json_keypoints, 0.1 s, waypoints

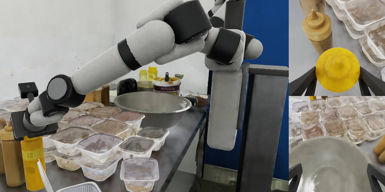R 385 -288 342, 32 82 -48, 93 -36 0, 89. L 451 460 198, 66 -42 -62, -54 -84 1, 54. Camera -99 957 486, 38 -89 -25, -92 -40 2
{"right": {"points": [346.6, -386.6, 399.4, 334.0, -268.7, 342.2, 435.2, -308.0, 341.8]}, "left": {"points": [371.5, 511.1, 272.6, 431.0, 428.9, 198.5, 470.7, 491.5, 198.1]}}

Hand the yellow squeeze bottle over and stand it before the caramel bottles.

{"right": {"points": [345.4, -386.7, 399.7, 332.9, -268.4, 342.6, 435.0, -308.9, 342.0]}, "left": {"points": [369.2, 516.2, 271.3, 439.8, 451.3, 197.3, 457.6, 479.2, 197.2]}}
